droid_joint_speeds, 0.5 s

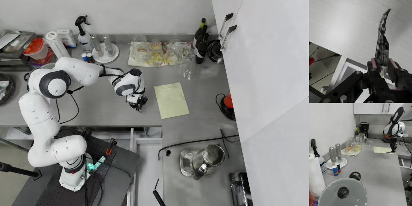R joints 38 34 -57 -129 31 135 93, 455 -196 105, -18 -5 -98, 70 -70 -9, 22. Camera -43 -504 1328, 42 16 -89, 35 -93 0

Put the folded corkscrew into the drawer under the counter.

[0.14, 0.15, -0.20, -0.19, 0.26, 0.01, 0.85, 0.76]
